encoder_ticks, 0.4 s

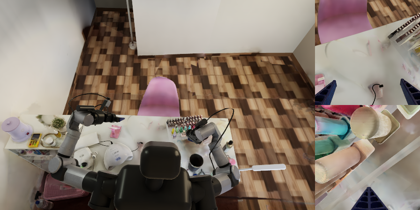R joints -30 -44 8 -110 -56 97 -25, 398 -227 129, 28 20 -94, -49 -81 -32, 0. L joints -29 71 1 -100 96 71 88, 467 258 297, 49 -56 -67, -43 -83 37, 89. Camera -166 -20 1392, 56 2 -83, 4 -100 0
1702,1547,2139,795,1407,3154,1761,0,1714,2855,2056,910,3146,2853,3048,89

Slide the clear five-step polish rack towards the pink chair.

1540,1436,2187,1062,1308,3295,1832,0,1718,2857,2060,906,3146,2851,3046,90
